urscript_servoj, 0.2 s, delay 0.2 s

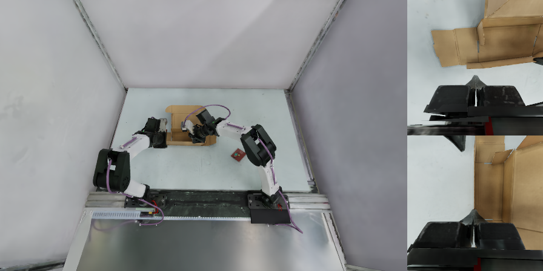R joints 41 121 85 -21 -32 -37, 319 75 54, 0 71 -71, 100 -1 -1, 2. L joints -10 85 44 -21 5 -8, 296 236 46, 45 -17 -88, -8 -99 15, 0. Camera -179 2 985, 50 2 -87, 1 -100 -1
servoj([0.7213, 2.1050, 1.4812, -0.3584, -0.5637, -0.6476]) # right
rq_move(250) # right
servoj([-0.1710, 1.4867, 0.7672, -0.3674, 0.0912, -0.1410]) # left
rq_move(255) # left

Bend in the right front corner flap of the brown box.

servoj([0.7105, 2.0992, 1.4803, -0.3680, -0.5405, -0.6469]) # right
rq_move(255) # right
servoj([-0.1724, 1.6395, 0.9259, -0.3499, 0.0533, -0.1875]) # left
